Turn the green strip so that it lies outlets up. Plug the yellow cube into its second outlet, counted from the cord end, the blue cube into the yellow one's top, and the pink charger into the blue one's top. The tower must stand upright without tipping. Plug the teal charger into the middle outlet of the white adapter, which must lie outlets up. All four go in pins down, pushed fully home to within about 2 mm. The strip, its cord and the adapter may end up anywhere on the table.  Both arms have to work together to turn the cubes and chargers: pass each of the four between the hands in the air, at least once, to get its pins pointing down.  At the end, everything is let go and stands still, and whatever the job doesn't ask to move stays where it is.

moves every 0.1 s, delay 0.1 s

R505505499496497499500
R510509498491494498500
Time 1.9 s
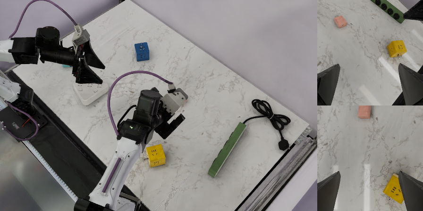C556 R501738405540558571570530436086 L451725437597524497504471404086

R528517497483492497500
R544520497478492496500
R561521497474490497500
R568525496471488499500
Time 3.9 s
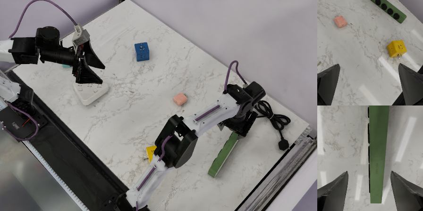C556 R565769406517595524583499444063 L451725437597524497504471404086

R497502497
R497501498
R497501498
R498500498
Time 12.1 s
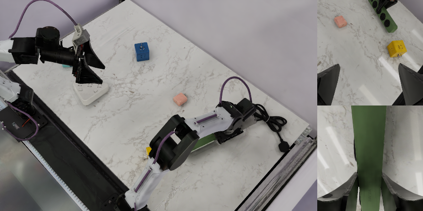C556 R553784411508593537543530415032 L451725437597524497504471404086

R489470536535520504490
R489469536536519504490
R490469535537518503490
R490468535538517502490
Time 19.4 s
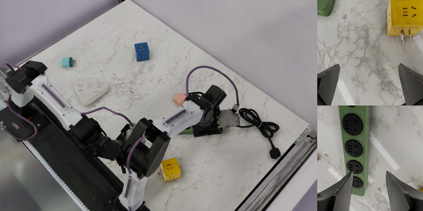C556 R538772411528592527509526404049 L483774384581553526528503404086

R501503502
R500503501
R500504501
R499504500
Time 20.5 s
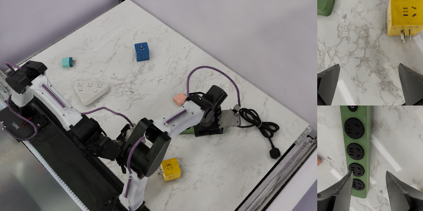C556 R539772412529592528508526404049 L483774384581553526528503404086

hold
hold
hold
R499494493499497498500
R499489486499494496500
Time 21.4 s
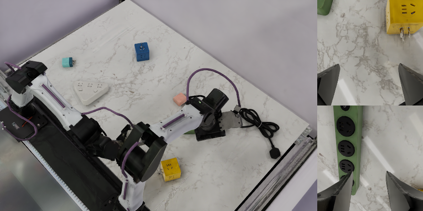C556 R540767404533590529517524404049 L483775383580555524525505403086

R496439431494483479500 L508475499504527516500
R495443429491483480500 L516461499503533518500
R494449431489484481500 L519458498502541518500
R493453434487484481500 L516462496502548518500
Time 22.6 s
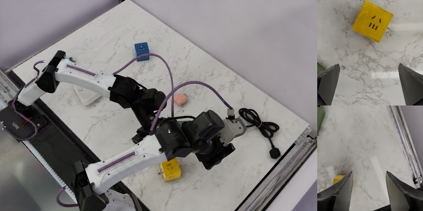C556 R542729364564571529543499410049 L501766387545573449424501435086

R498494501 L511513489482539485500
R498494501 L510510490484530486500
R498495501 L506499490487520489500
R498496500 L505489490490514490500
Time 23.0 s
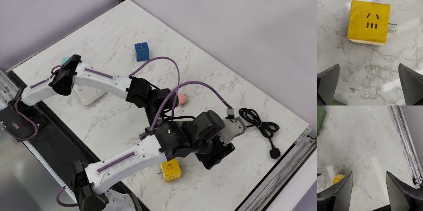C556 R542729364563571531544499410049 L504778388529563429407500462086

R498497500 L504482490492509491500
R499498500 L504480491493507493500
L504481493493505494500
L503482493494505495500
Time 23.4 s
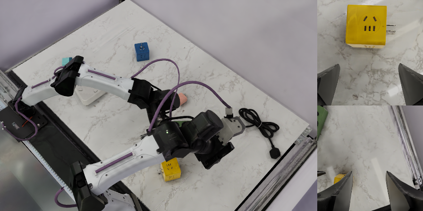C556 R541728364564570532545500411049 L504778387527560425405503468086

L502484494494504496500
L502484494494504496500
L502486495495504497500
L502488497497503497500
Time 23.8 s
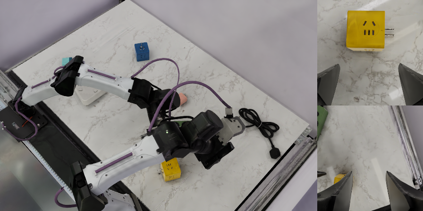C556 R541728364564570532545500411049 L505776386527557423405503470086

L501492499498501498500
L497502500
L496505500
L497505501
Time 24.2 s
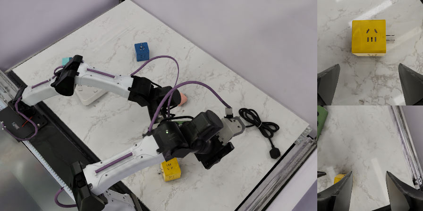C556 R541728364564570532545500411049 L506773385527554420404506472086

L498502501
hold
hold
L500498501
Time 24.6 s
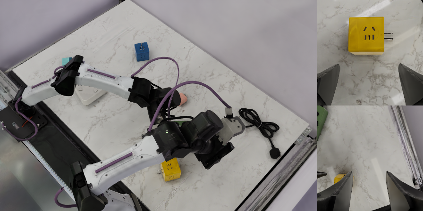C556 R541728364564570532545500411049 L505775385526555420404504472086

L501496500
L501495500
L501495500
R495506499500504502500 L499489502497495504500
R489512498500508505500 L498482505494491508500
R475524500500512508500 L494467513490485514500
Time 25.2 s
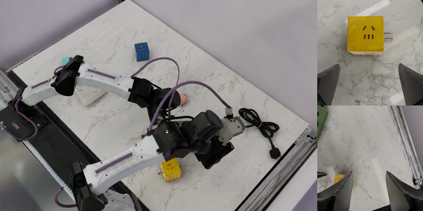C556 R541728364564570531544500410049 L505775385526555420405502470086

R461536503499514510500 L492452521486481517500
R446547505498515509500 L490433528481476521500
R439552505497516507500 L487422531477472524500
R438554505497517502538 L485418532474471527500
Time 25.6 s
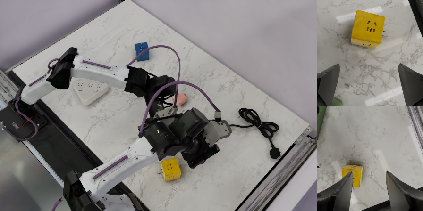C556 R529738368559576527539503408049 L503764393533551421414482452086

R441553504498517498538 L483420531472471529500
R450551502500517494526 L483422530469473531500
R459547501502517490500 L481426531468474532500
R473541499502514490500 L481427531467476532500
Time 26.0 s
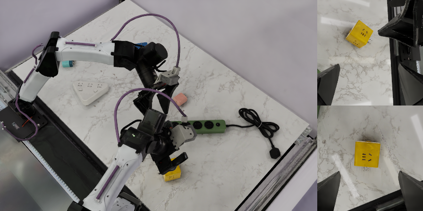C556 R507755373558578524537501407086 L499739405547541422440449438086

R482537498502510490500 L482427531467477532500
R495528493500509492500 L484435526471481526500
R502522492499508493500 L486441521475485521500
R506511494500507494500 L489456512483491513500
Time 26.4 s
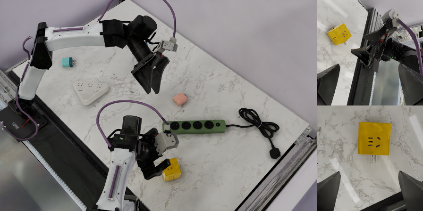C556 R498767374562575522533500406086 L495721416557532424473420446086

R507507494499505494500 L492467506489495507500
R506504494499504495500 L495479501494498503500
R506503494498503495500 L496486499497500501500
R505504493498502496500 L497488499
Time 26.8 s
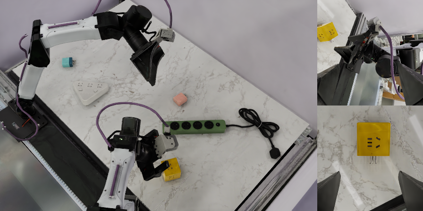C556 R498768374564574521530501405086 L494714419560529425484413454086

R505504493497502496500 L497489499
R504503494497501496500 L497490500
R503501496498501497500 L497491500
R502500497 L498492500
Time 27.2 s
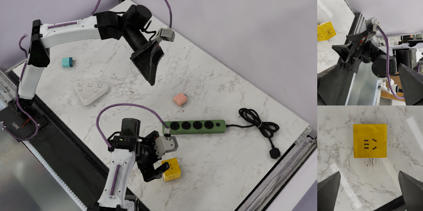C556 R499769373566573519529499404086 L494713419559528425485412455086

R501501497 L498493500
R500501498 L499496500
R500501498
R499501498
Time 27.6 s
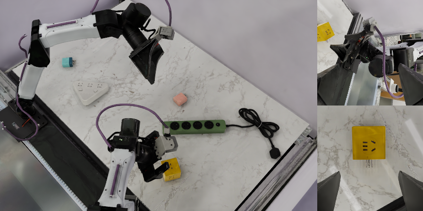C556 R500769372567572518528498404086 L493711419559527424483412455086

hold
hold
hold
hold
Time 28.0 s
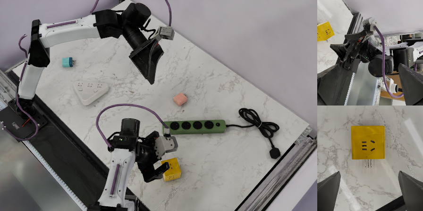C556 R500769372567572518528497404086 L493711419559528424483412455086

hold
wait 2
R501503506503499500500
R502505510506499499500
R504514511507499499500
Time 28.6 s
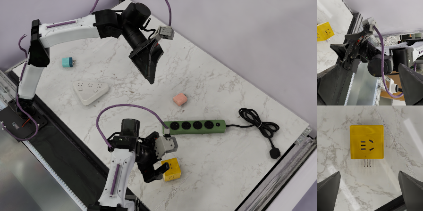C556 R500770372567572517528497404086 L493711419559527424483412455086

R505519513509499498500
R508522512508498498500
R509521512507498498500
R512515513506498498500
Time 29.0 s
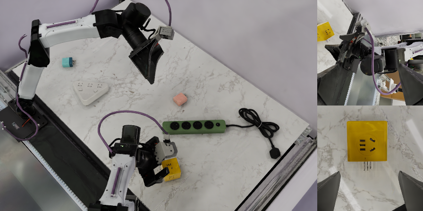C556 R500778371568571519529499404086 L493711419559527424483412455086

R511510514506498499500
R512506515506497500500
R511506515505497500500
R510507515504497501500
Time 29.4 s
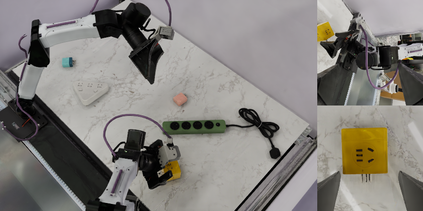C556 R504782372569569520527501404086 L493711419559527424483412455086

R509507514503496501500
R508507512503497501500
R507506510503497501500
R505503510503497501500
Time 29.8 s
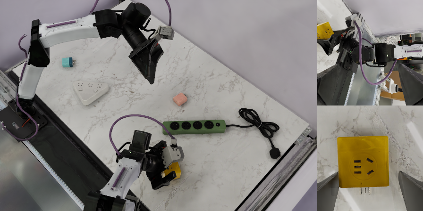C556 R507785373569570519527499404086 L493711419559527424483412455086

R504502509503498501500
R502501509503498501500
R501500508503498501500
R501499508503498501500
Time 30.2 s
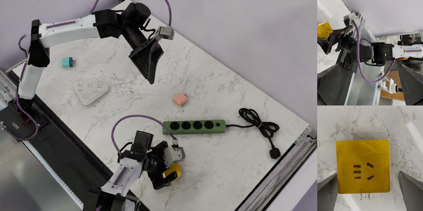C556 R508787373569570519527499404086 L493711419559527424483412455086

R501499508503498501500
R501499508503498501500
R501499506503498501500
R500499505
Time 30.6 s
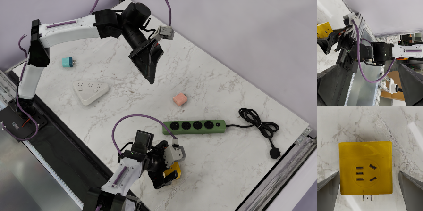C556 R508786374569570520528501404086 L493711419559527424483412455086

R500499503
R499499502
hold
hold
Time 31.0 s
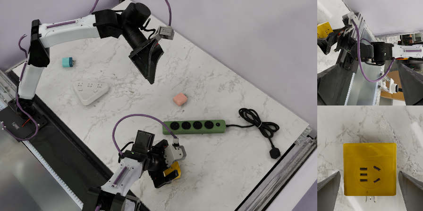C556 R508786375568570522529502404086 L493711419559527424483412455086

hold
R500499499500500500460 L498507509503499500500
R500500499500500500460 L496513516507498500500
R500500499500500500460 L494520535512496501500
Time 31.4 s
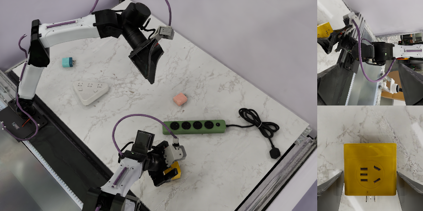C556 R508786375568570522529503404067 L493711420559528425482413454086

R500500499499500500460 L493526549515493502500
R500500498499500500460 L496529562518491502500
R500501498499500500460 L501537569519489503500
R499499496497500500490 L509539555516491504495
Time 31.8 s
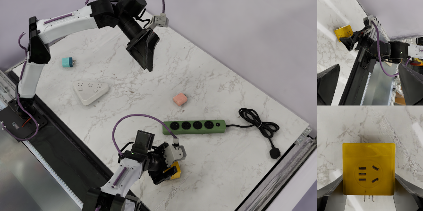C556 R508786375568570523529503404060 L491712435566535434482421441086

R498498493496500501490 L518545540512493506495
R498490493496499501490 L523549516506496509500
R498482493495499501490 L524548500502498510500
R498467509501494501490 L519541492500499509500
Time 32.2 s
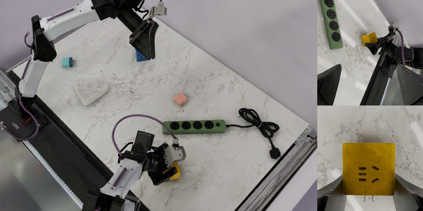C556 R507786374567571521529501404060 L494717448572541444486429430082

R500453526507490501490 L516532487500501507500
R502444545515485499490 L512525490499501505500
R503440556520481498490 L511524495499500505500
R502442565523476495490 L510524498499499505500
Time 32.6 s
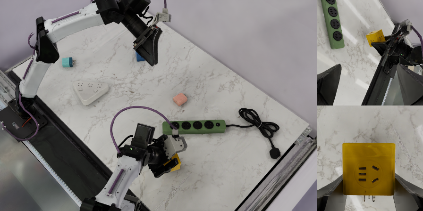C556 R507775380564570531538507408060 L497721445570543444487430430082

R503440574527472493490 L509524498499499506500
R503435581530468488490 L508524498499499506500
R503430586532466484490 L508524498498499506500
R502426588534466479490 L507523497498500506500
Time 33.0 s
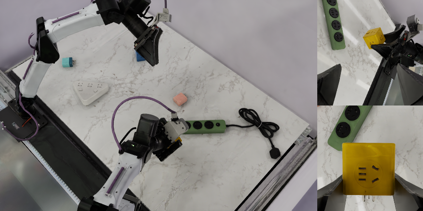C556 R507764395556560557558521421060 L497722445571544444487430429082

R502421589536466475490 L505518497498500505500
R502418584537468472490 L502511498499500504500
R501416579537470470490 L499503499
R501423565533476473490 L498498500
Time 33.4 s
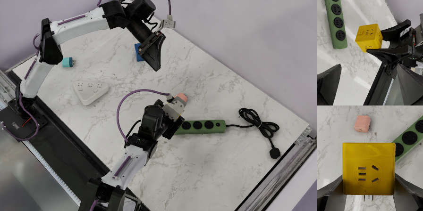C556 R507755416542539582581524447060 L499727445569546444491429430082

R500429553529481477490 L497497500
R501438536523487482490 L497497500
R502445525519492487490 L498497500
R501453516516495491490 L498496500
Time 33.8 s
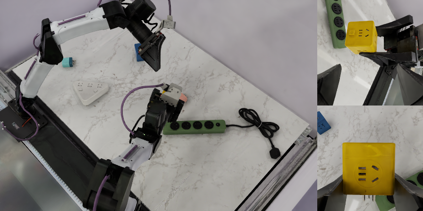C556 R507748428532520593592518465060 L499728445568547444491429430082

R501459513514497493490 L499496500
R501464512512497494490 L500496500
R501466511511497495490 L500496500
R501467511511497495490 L500496500
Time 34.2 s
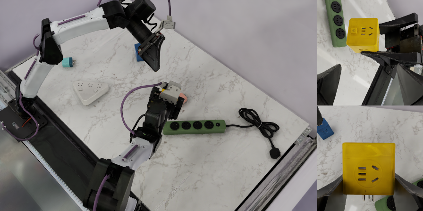C556 R507745429531516594593516467060 L499728445568547444492429430082

R501469509510498496490 L500497501
R501476506508499497490 L500497500
R501486503505500498490 L500498500
R501495501 L500498500
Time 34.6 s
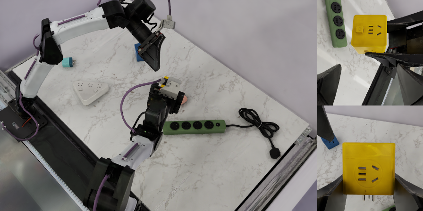C556 R507738432529507595594515470060 L499727445568547444492429430082

hold
hold
R500503499
R500503499
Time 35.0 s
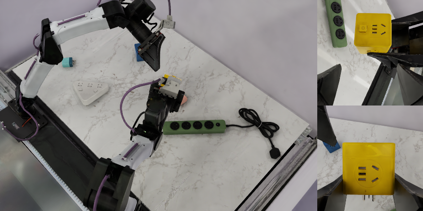C556 R508737432529505596594515470060 L499727445568547444492429430082

R500503499
R500503499
R500503499
R500503499
R500503499
R500503499
R500503499 L503498498499500498500
R499503499 L507498496498501497500
R499503499 L513501491497501497500
R499503500 L516506485496502497500
R500502500 L520513480496503499500
L523520477496503501500
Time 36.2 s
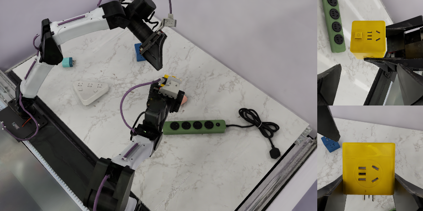C556 R508737432529505595594515470060 L502725443571543444489429431082

L524528478496503503500
L524530480497501503500
L522526483498501503500
L520521485
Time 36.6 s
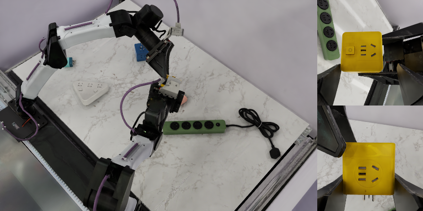C556 R507737432529506595594515470060 L507729436568542440487427433082

L517519489
L513519491
L509516495
L508514498
